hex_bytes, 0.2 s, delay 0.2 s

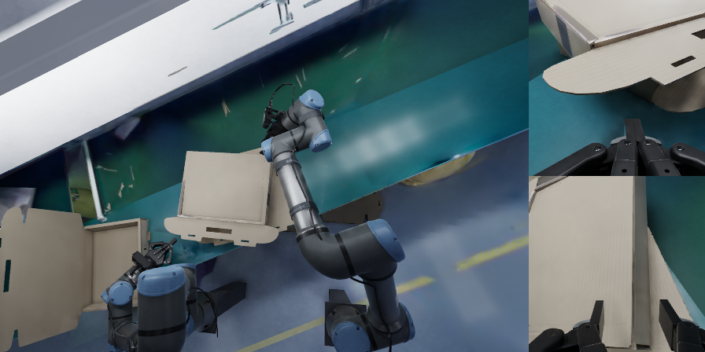R -207 1130 379, -67 70 -26, 3 38 92, 49. L -609 1220 13, 54 47 69, 79 0 -62, 1. Camera 1323, -17 96 22, 98 18 0

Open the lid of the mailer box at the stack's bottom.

7FA7F27F780680A8116F0800800800800800800FFF
